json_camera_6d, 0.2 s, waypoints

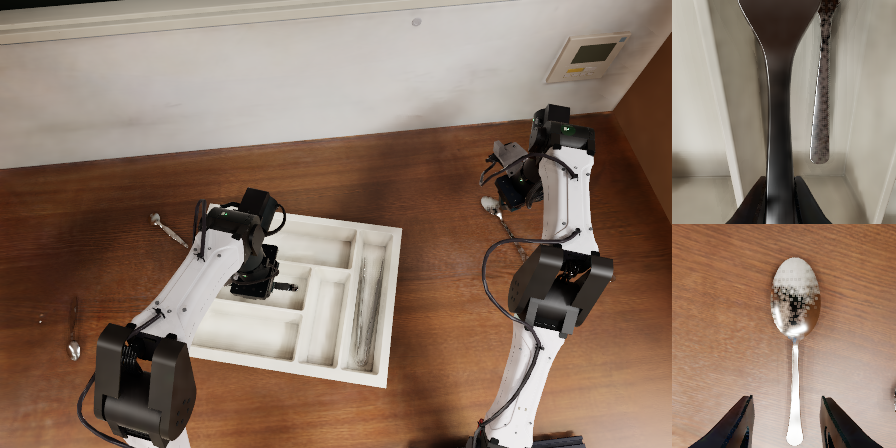R 368 -48 928, 2 34 94, 93 -36 11, 34. L -140 122 870, 8 47 88, 18 -87 45, 12. Camera 917, -2 -45 -89
{"right": {"position": [0.368, -0.048, 0.928], "rotation": [-0.374, -0.869, 0.324, 0.927, -0.358, 0.110], "gripper": 0.034}, "left": {"position": [-0.140, 0.122, 0.870], "rotation": [-0.982, -0.120, 0.149, 0.175, -0.874, 0.453], "gripper": 0.012}}

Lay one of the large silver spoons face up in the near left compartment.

{"right": {"position": [0.377, -0.039, 0.935], "rotation": [-0.354, -0.868, 0.350, 0.935, -0.341, 0.100], "gripper": 0.034}, "left": {"position": [-0.140, 0.118, 0.868], "rotation": [-0.985, -0.118, 0.126, 0.162, -0.881, 0.444], "gripper": 0.000}}
